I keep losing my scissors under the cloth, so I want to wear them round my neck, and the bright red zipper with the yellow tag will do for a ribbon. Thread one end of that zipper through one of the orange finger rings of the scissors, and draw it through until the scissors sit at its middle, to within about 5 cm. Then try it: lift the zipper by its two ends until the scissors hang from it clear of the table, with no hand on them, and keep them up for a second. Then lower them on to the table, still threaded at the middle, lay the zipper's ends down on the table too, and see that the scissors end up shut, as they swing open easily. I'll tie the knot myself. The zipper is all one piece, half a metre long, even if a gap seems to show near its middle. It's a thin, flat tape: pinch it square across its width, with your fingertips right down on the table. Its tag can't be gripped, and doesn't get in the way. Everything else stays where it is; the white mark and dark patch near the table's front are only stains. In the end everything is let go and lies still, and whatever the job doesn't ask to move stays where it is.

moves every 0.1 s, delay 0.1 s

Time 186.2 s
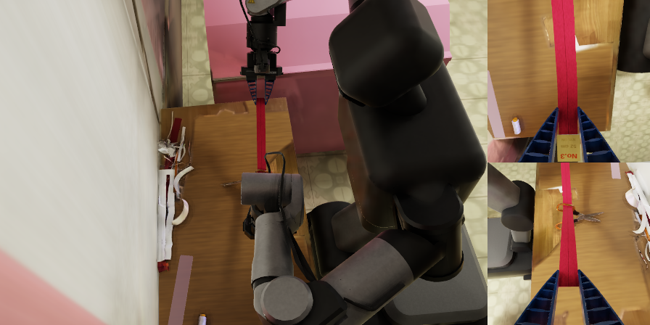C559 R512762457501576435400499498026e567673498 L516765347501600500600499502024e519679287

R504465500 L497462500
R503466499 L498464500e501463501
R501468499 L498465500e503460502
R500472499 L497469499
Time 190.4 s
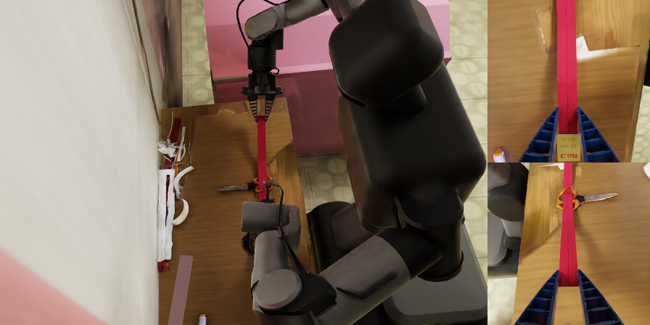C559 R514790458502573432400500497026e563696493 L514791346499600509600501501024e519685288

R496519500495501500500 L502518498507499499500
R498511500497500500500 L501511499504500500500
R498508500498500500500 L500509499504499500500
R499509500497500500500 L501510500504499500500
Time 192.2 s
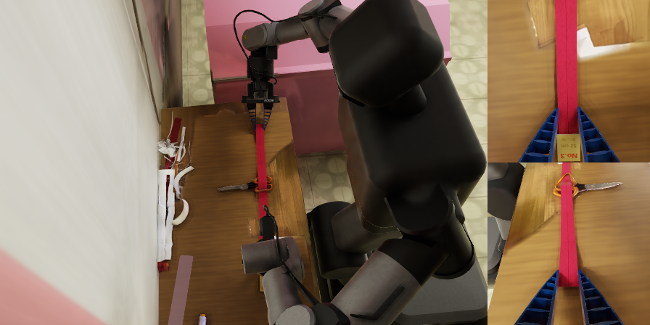C559 R513802459501566425400500498026e552711483 L515803345499597526600501502024e529695278

hold
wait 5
R500500500500500500523 L500500500500500500525
R500500500500500500523 L500500500500500500525
R500500500500500500513 L500500500500500500515
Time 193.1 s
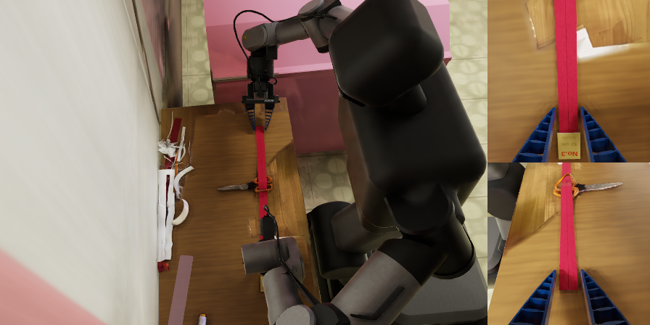C559 R513802459501566425400500498040e552711483 L515803345499597526600501502040e529695278

hold
hold
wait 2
R500497500 L500496500
R500493500 L500493500502500500500
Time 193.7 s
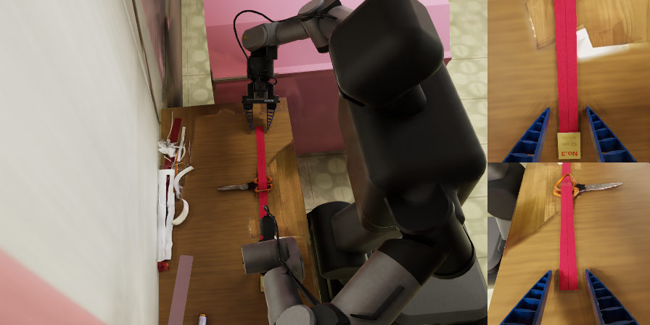C559 R513802459502566425400500498047e553710484 L515802345499597526600500502048e529694277

R500482501 L498482499504500500500
R500474502 L497473499506499500500
R501468502 L495467500507499501500
R502467502 L496465500507500501500
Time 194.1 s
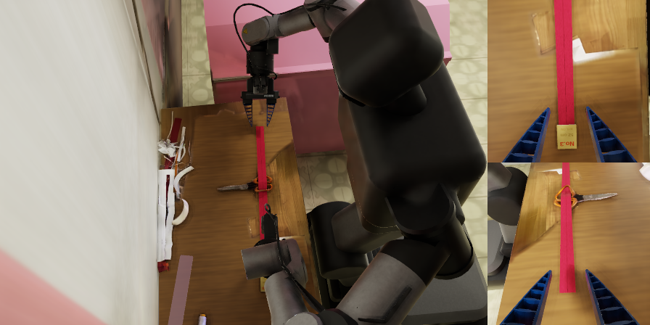C559 R513794459501566425400500498047e556705488 L516795345500595532600499502048e531690274

R502480502 L497478500505500501500
R502495502 L497493499e505499495
hold
hold
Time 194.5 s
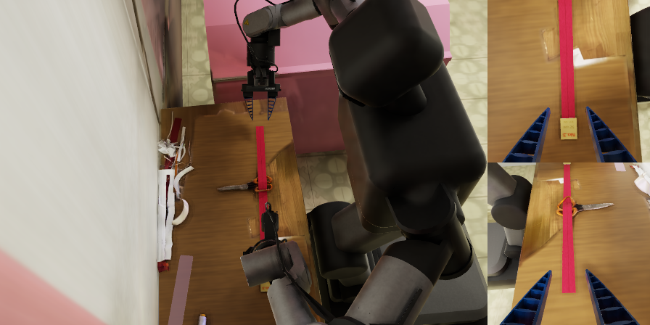C559 R513787459501566425400500498047e559699492 L515788345499593538600500502048e534685269

L498499499
L498500499
L498500499
hold
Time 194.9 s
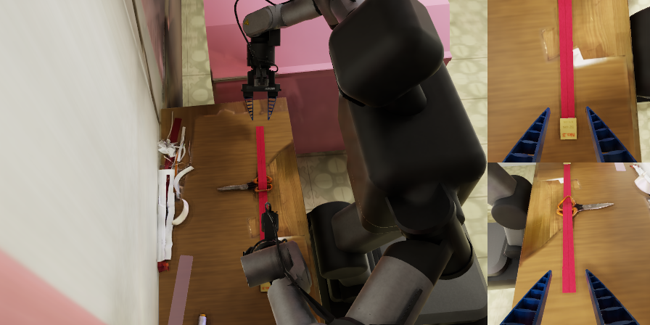C559 R513787459501566425400500498047e559699492 L515788345499593538600500502048e534685269

hold
hold
hold
hold
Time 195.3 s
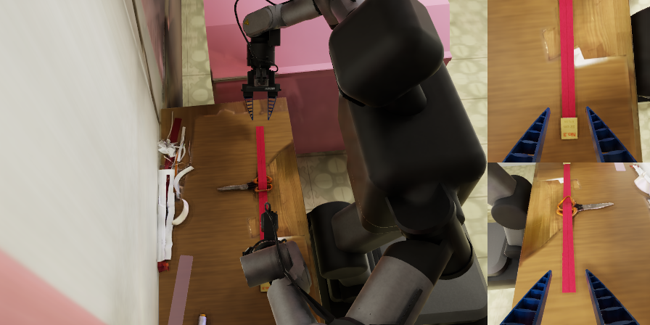C559 R513787459501566425400500498047e559699492 L515788345499593538600500502048e534685269

hold
hold
hold
hold
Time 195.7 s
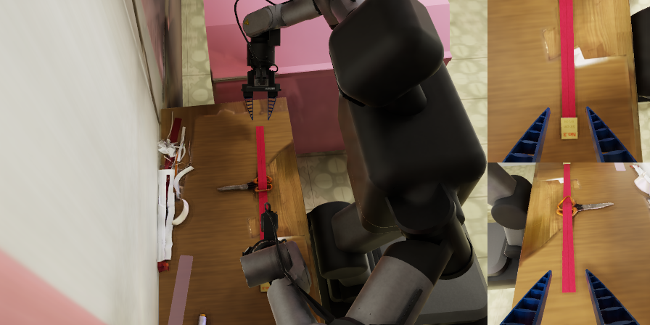C559 R513787459501566425400500498047e559699492 L515788345499593538600500502048e534685269

hold
hold
hold
hold
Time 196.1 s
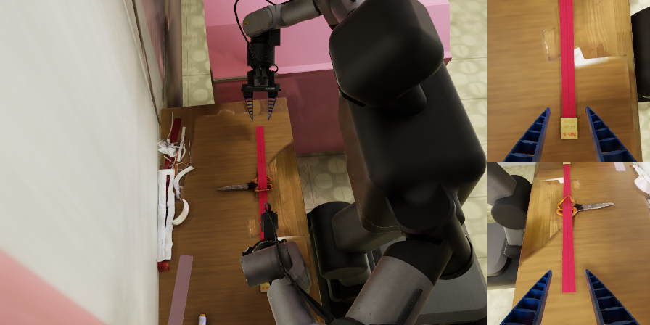C559 R513787459501566425400500498047e559699492 L515788345499593538600500502048e534685269

done
